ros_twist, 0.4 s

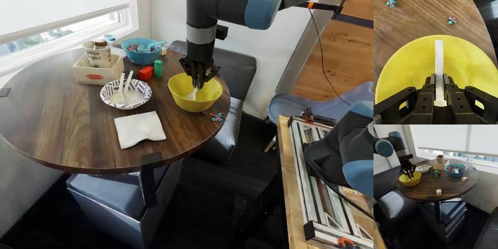R 484 -14 68, -4 -24 -97, -98 18 0, 9. Camera 379 510 357, 17 -73 -67, -94 -32 11

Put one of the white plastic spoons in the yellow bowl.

twist: {linear: {x: -0.002, y: 0.000, z: -0.003}, angular: {x: 0.00, y: 0.00, z: 0.00}}
gripper: {position: 0.023}
